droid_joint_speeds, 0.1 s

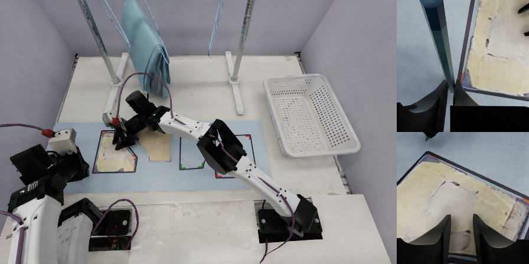R joints 54 166 141 -9 -63 -33, 267 298 22, -50 83 -26, 85 52 1, 24. L joints 31 37 16 -29 14 16, 178 377 52, 65 12 -75, 19 -98 0, 7. Camera -10 7 692, 44 -3 -90, -1 -100 3

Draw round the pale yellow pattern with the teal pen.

[-0.02, 0.03, 0.05, 0.11, -0.08, 0.00, 0.74, 0.00, 0.00, 0.02, -0.02, 0.00, 0.00, 1.00]
